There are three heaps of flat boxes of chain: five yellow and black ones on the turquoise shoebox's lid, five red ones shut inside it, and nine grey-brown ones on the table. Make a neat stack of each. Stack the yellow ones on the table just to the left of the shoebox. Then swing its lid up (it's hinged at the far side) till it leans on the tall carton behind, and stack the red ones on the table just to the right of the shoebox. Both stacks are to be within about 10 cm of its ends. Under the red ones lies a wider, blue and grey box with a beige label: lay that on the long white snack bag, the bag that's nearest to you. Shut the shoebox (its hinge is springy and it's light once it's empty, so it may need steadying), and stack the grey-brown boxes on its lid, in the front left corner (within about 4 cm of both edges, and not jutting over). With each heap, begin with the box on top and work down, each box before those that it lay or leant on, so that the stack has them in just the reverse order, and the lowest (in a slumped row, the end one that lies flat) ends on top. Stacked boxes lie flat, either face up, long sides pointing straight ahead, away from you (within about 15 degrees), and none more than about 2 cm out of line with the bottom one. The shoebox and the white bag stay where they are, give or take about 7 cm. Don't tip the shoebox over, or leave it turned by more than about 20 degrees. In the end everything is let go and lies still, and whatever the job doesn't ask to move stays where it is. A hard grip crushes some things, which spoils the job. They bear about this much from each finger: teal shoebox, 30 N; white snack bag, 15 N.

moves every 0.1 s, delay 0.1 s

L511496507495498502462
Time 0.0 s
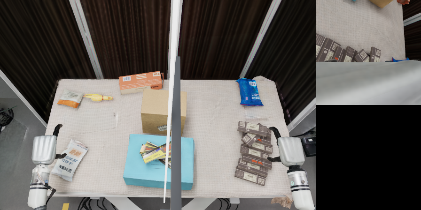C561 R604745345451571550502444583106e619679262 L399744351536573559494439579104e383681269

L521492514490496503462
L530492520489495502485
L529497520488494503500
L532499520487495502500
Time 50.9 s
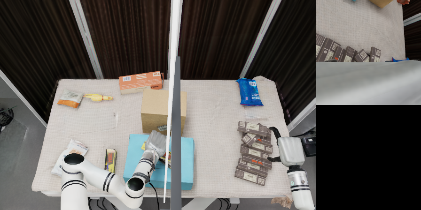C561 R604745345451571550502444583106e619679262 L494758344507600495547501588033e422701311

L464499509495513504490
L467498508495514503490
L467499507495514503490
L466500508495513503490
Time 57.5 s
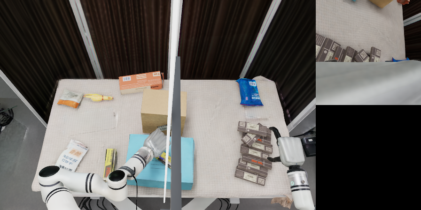C561 R604745345451571550502444583106e619679262 L492757345495600504569500572059e413708302

L510503494500496500500
L506502497500496500500
L505503497501496500500
L506503497501496501500
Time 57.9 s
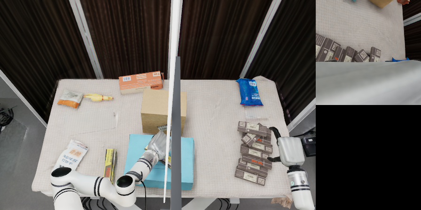C561 R604745345451571550502444583106e619679262 L496758343495600505565500576060e420712303

L507503496500497501500e516501509
L505502498e512496510
hold
L498501501
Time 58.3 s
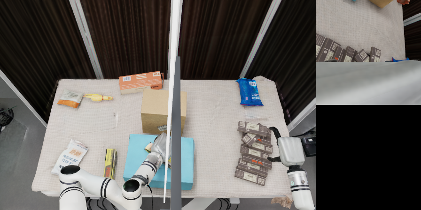C561 R604745345451571550502444583106e619679262 L498759342494600505563500577060e424713304

hold
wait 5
L500509500
L500518500
L501522499
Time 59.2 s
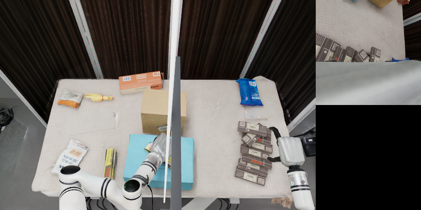C561 R604745345451571550502444583106e619679262 L497763342494600505563500578060e424713304

L502521499e501500501
L502512499500500499460e502497504
L501503500501500501460
L501499500501500500475
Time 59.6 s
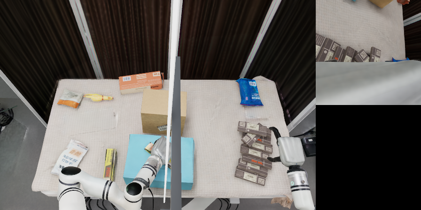C561 R604745345451571550502444583106e619679262 L497768342494600504562500578039e424714303

L501499500500500500481
L501499500500500500481
L501499500500500500481
L499486501500503500490
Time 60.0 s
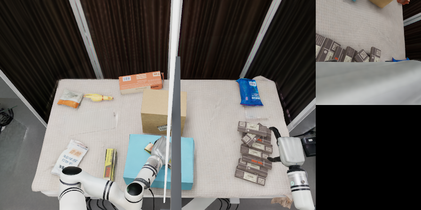C561 R604745345451571550502444583106e619679262 L497768342494600505562500578039e424713304

L496473501499505501490
L483478506498509502490
L471492508497513504490
L462500510496515506490e449443497
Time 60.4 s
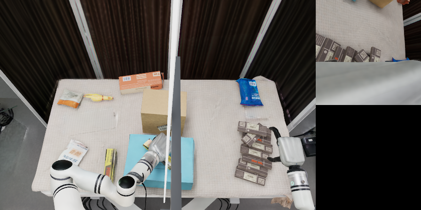C561 R604745345451571550502444583106e619679262 L491761344490599503572505570039e414701306

L465499509496515505490e457440493
L464499509497515505490
L463500507497515505490
L464500504496515503490
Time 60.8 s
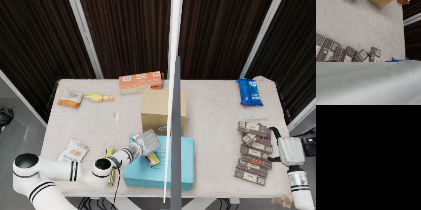C561 R604745345451571550502444583106e619679262 L477761347484599502585513552039e399681302

L464500502497514502490
L464500497499513500490
L465500493500512497490
L466500489500512495490
